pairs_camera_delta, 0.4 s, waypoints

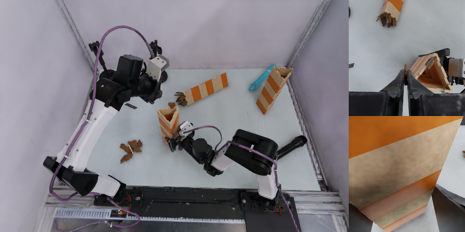R -6 76 980, -66 -60 46, 75 -58 32, 73. L -56 -83 795, 57 -17 81, 73 56 -39, 2. Camera 963, -4 -53 -85

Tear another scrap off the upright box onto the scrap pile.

R: position x=+6 y=+6 z=+10 rotation rx=-1.3 ry=+1.9 rz=-1.3 grip=-6 | L: position x=-87 y=+19 z=+87 rotation rx=+7.9 ry=+0.3 rz=+11.7 grip=-2
